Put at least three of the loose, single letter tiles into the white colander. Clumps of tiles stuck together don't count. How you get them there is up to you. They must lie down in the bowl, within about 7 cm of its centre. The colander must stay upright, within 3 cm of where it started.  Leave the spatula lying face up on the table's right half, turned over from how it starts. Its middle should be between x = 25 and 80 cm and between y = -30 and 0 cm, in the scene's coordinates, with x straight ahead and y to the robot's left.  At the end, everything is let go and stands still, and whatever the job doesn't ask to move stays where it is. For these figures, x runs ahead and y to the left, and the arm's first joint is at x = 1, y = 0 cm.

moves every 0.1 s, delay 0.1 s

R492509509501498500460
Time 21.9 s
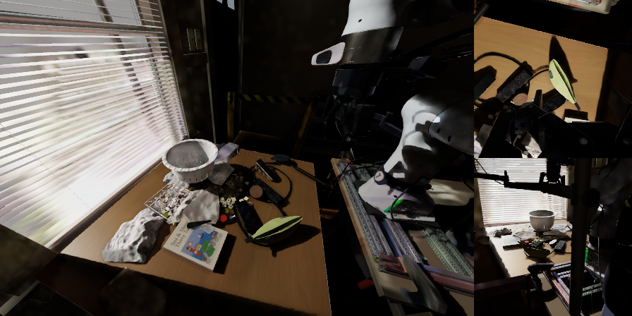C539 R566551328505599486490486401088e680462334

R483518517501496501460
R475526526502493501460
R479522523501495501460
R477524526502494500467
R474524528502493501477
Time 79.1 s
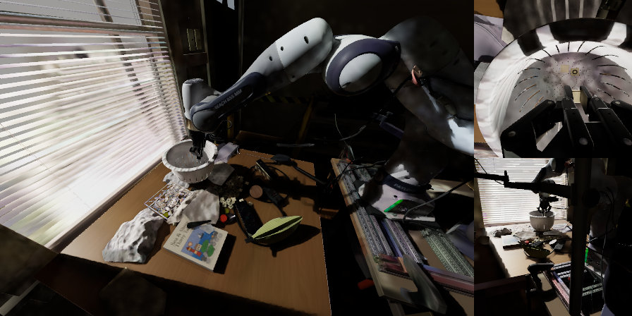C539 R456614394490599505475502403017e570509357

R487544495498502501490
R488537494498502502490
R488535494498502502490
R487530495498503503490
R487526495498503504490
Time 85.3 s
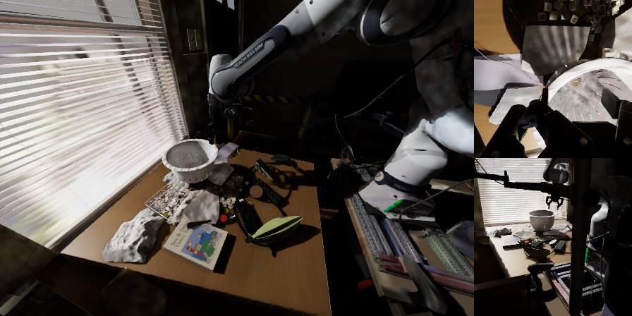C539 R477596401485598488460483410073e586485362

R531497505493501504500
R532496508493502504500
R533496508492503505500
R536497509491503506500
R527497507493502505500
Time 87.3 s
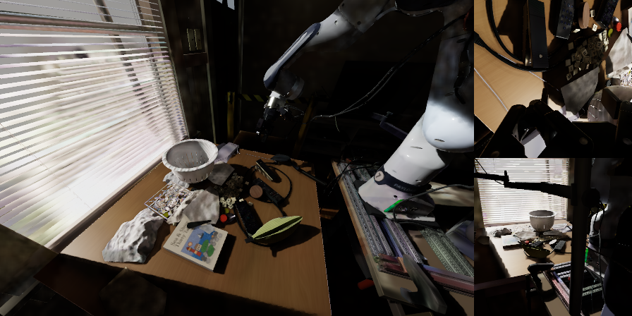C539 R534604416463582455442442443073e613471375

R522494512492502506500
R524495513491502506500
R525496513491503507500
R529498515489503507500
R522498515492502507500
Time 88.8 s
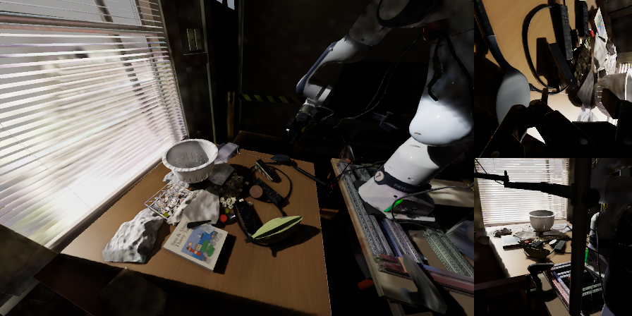C539 R575609425442557442441422482073e626477391

R518527525490503507500
R512523523492502507500
R506524522494501507500
R501523520495500506500
R497522519496499506500
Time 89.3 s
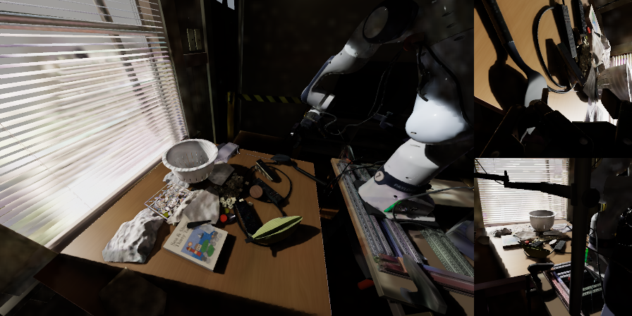C539 R583617428436549441442419494073e628485400

R496520518497499506500
R496517517497499506500
R496514516498499505500
R496511516498498505500
R496510516498498506500
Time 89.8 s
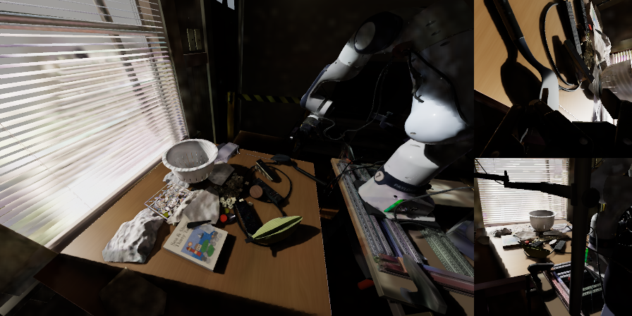C539 R584624429435547440443418499073e628492404

R496509516498498506500
R496510515498499506500
R496508515499499506500
R495505514499499506500
R494502513500498505500
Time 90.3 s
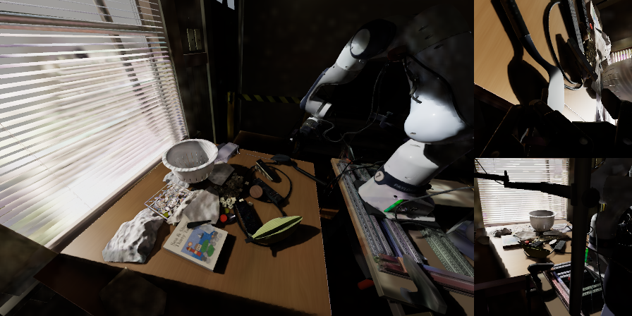C539 R585627430434545440443418501073e628495407

R493500513500498505500
R493499513500498505500
R493499513500498505500
R495501513500498504500
R497501512501498503500
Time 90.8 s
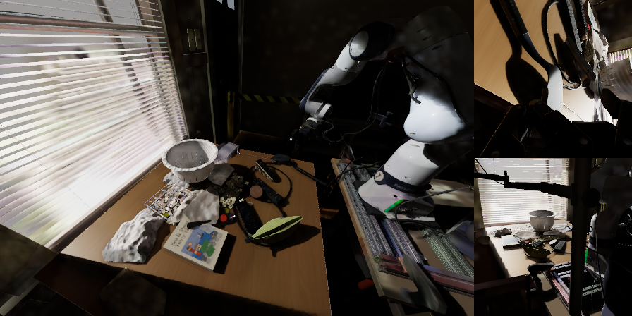C539 R584627431433543439445416501073e628497408

R499501510
R500500506
R500499502
R501498499
R501498498
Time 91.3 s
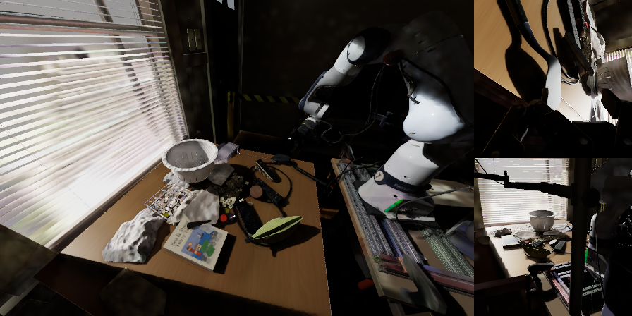C539 R583628434432542439447415500073e629499409

R502498497
R501498498
R501498498
R500498499
R500498499
R500498499
R500498499
R500498499
R500498499
R500499498
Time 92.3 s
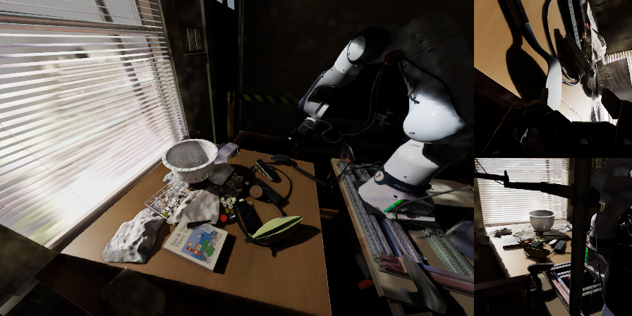C539 R583628434433542439447415499073e629499409

R500499498
R500500498
hold
hold
hold
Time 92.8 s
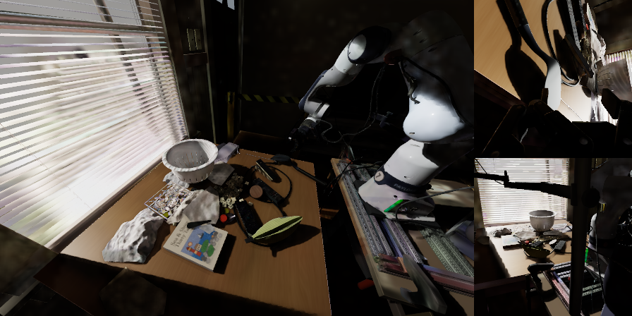C539 R583627433433542438447415500073e629499409

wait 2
R499515499499501501500
R499528498498501502500
R498529499498501502500
R494529497499501503500
R488525498500501503500
R484519499501502503500
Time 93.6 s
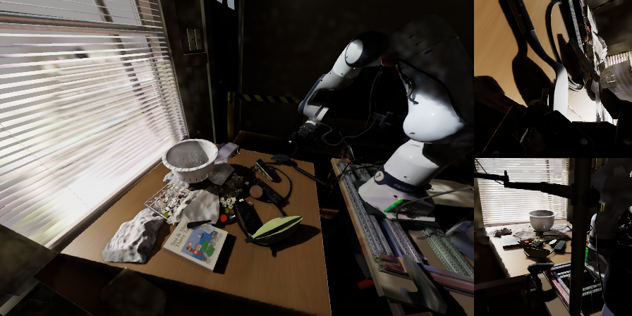C539 R584632430434540437447415503073e629502410

R481515499502502503500
R485512502503502503500
R487511500503502502500
R488511499503502502500
R488511497503502502500
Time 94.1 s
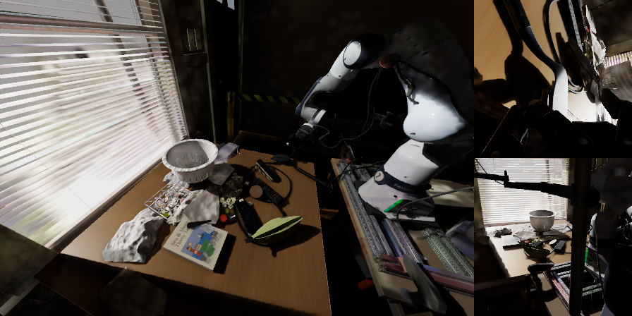C539 R579633427433538436448415503073e628503411

R490510498503502502500
R491510498503502501500
R491509499503502501500
R490508498503502501500
R489507498503502502500
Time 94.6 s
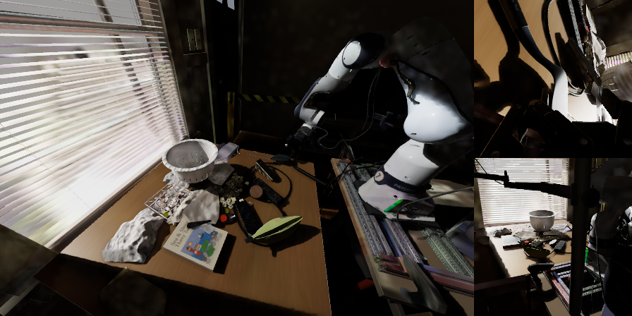C539 R577634425433538436448415504073e626503411

R491506499503502502500
R493506501503502502500
R495506503503502501500
R496506504503502501500
R496506504503502501500
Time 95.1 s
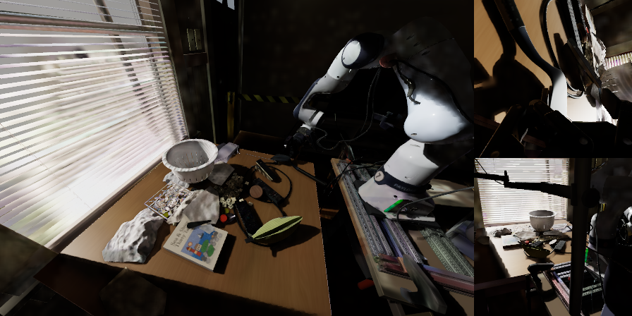C539 R575635424433538436448415504073e626503410

R496506504503502501500
R497505503503502501500
R498504501
R499502500
hold
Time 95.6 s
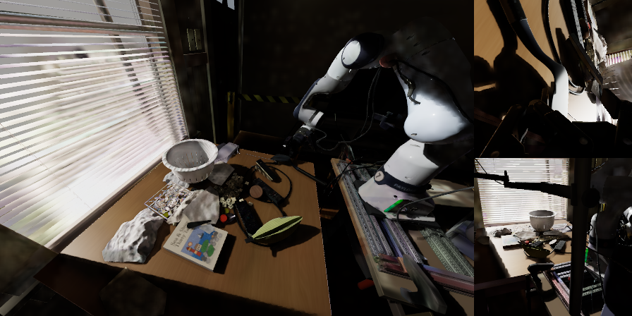C539 R575636425432539438449414502073e625503410

hold
hold
hold
R500500501500500500460
R500500501500500500460
R500500501500500500460
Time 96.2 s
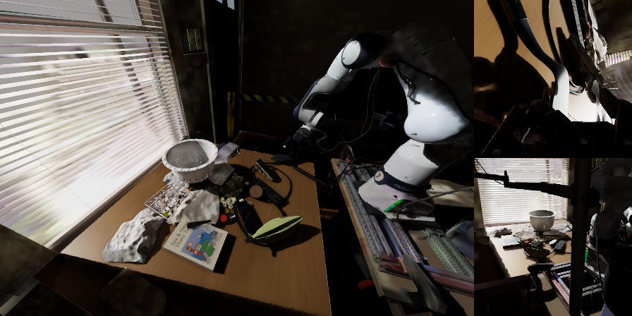C539 R574636425431539439449414502064e625503410

R500500501500500500460
R500500500500500500460
R500500500500500500461
R500500500500500500471
R500500500500500500481
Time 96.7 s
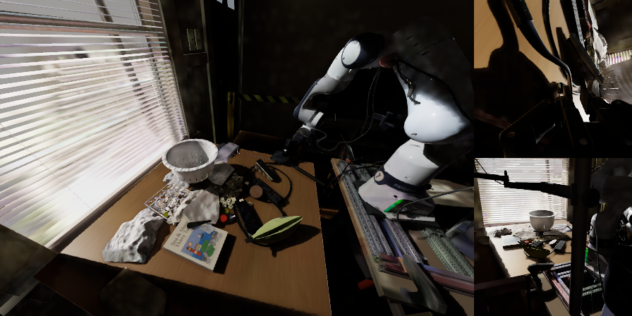C539 R575636425431539439449414502014e625503410

R500500500500500500491
hold
hold
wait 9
R500487500505502495498
R501474501510505490498
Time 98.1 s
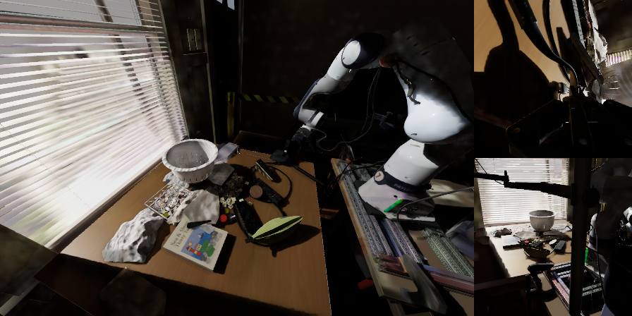C539 R575636425431540439449414502003e625502409

R501471500514507485498
R502469498516508481498
R504471495516509479498
R506475492516509479498
R508478492516510480498
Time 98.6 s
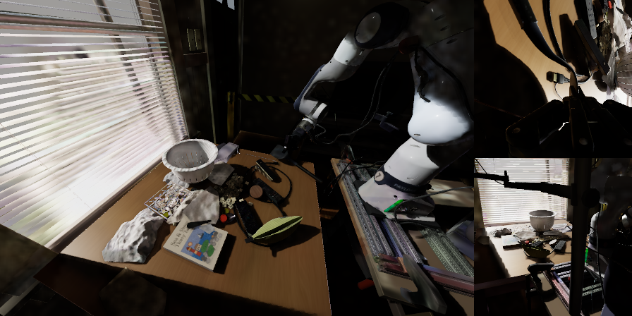C539 R574631427436562454434425492003e622487399

R509481493515510480498
R509482494515510480498
R508483496515510481498
R507484497515510481498
R507485497515510480498
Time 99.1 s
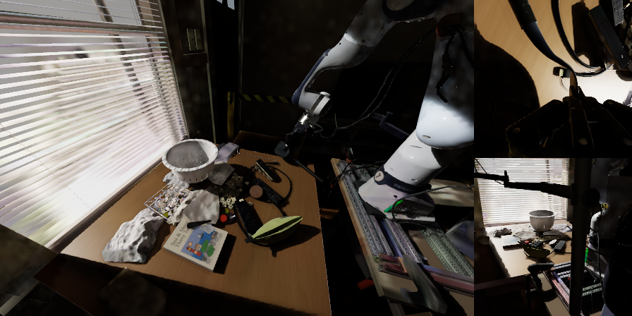C539 R575627426451584475416447486003e619472382

R506487498514511480498
R505489498514511480498
R504492498513510480498
R504494499513509480498
R504495500513509479498
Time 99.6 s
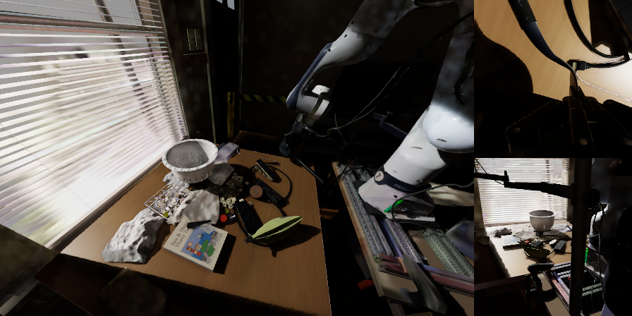C539 R578624425474596497404474491003e616467370

R505495501513509479498
R505495501512510479498
R504497501512511479498
R504499503512511478498
R505502506512510476498
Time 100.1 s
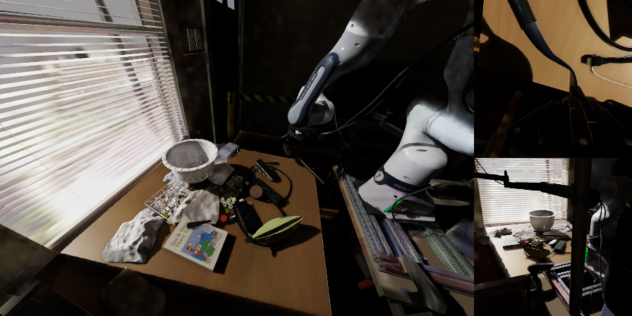C539 R579622424500599512400500501003e606467357

R506504509512510474498
R506505514513510473498
R504507519513510473498
R504508521513509472498
R503511522512509471498
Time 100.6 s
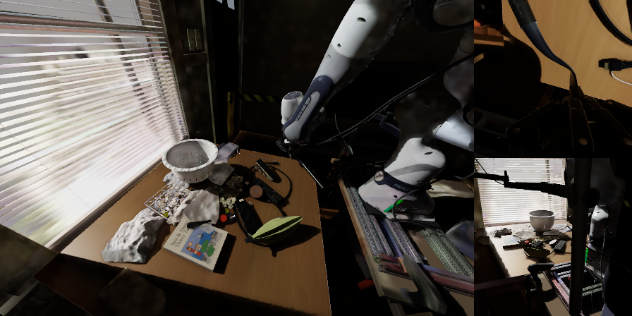C539 R581625420528594519405525515003e590476338

R503512522511509471498
R502513521511509471498
R501514519510508473498
R500512517508505478498
R499510515506502485498
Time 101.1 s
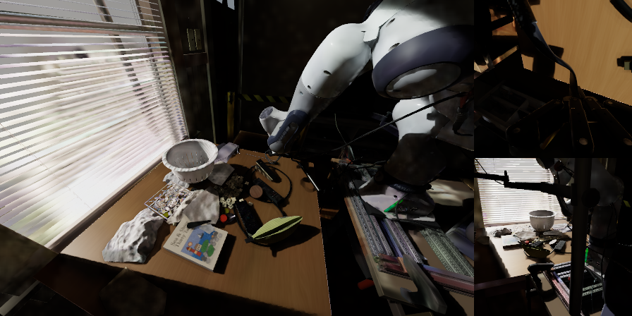C539 R582630422556580522418549530003e576495327

R499509513504501490498
R500507510502501493498
R499507508501501495498
R498508506500501496498
R498507506499501497498
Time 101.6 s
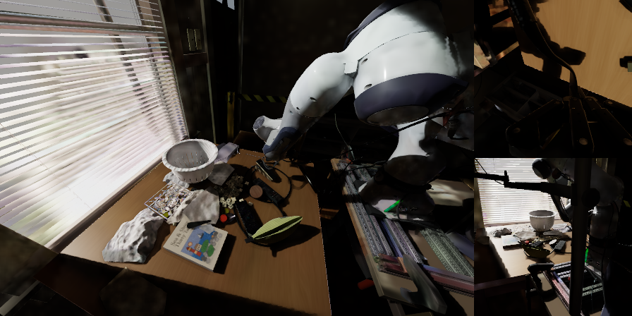C539 R583634424563573526423554533003e571504325

R498505506499501497498
R498503506
R498502506
R497502505
R498502505
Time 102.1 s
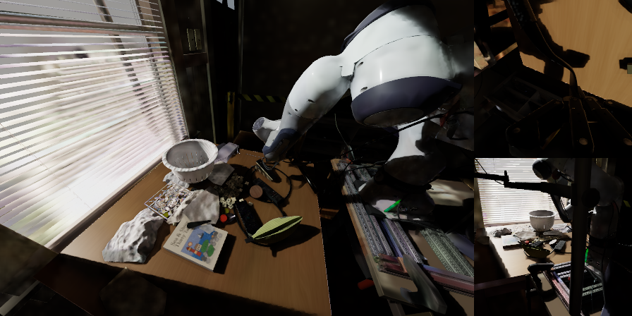C539 R583635424563573525423555533003e570506326

R498501504
R499500504
R500500502
hold
hold
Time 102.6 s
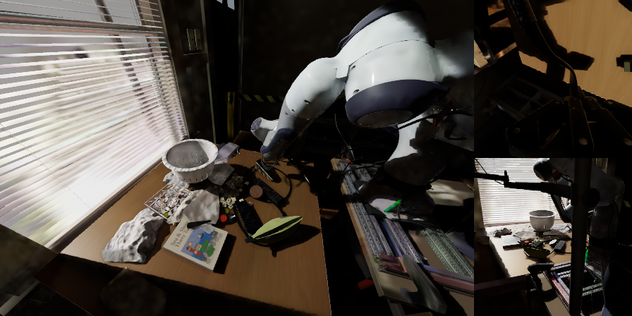C539 R582636426565572524425557533003e570507328

hold
hold
hold
R500499499500500500534
R500499499500500500534
R500499499500500500530
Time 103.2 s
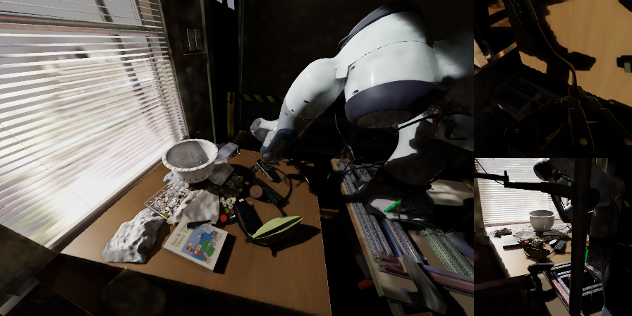C539 R582636425565572524425557533010e569507328

R500499500500500500521
R500499500500500500512
hold
hold
hold
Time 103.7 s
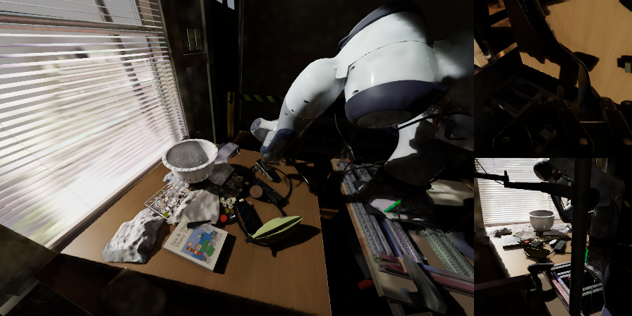C539 R582636425565572524425557533036e570507328

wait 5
R492498498
R483498497
R476495495
R472492495
R476473496
R482455497
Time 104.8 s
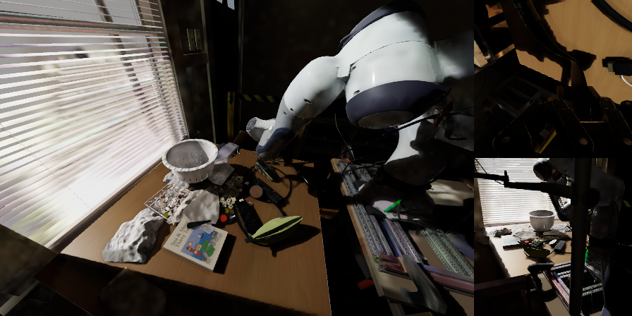C539 R576634424566571524425557533036e570506327

R486440497
R488434494
R492453492498501503500
R497475490497500503500
R502494491497500502500
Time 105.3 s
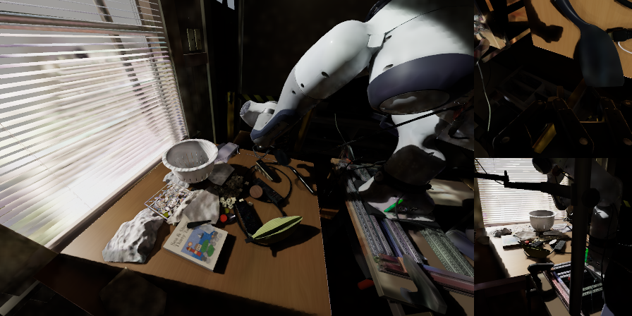C539 R570614425566570526426557535036e575498323

R505503493
R505504495
R503504496
R501504496
R499503497
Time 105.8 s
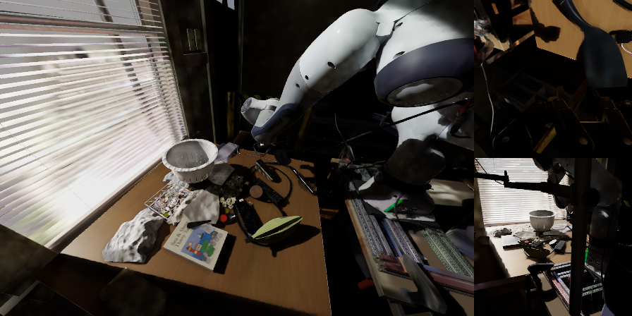C539 R571613424566571524426558535036e576495323

R498502499
R498501500
R498501501
R499500502
R499500501
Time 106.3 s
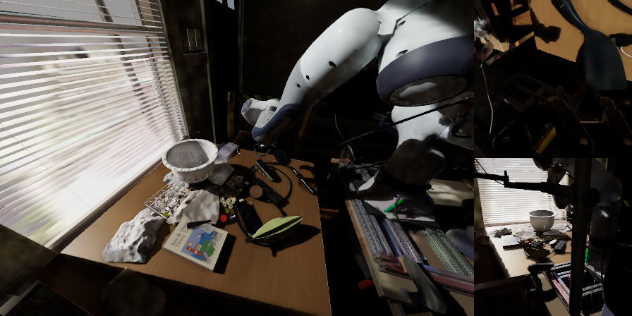C539 R571613423566571524425557534036e576495323

hold
hold
hold
hold
hold
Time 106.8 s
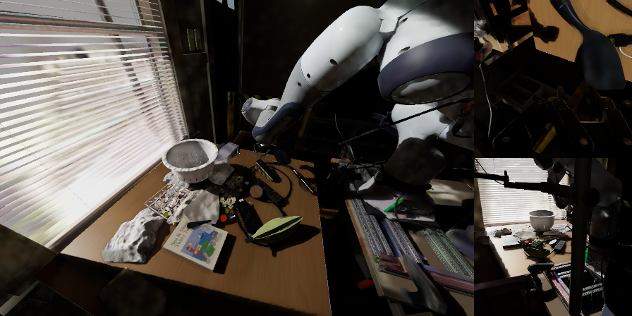C539 R571613423565572524425557533036e577494323

hold
hold
hold
hold
hold
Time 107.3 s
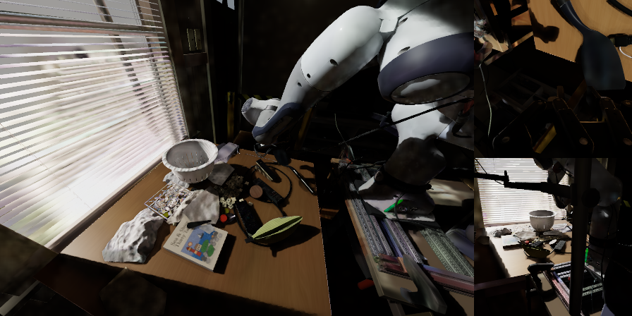C539 R571613423565572524425557533036e577494323

hold
hold
hold
hold
hold
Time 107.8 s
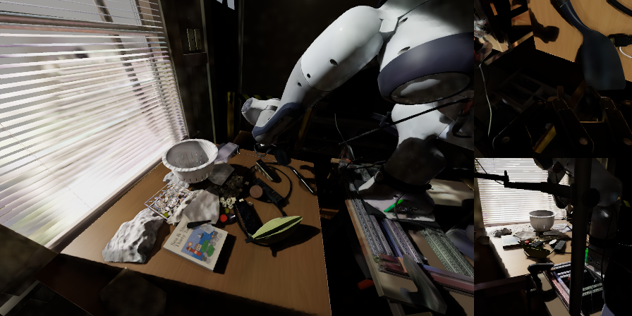C539 R571613423565572524425557533036e577494323

done
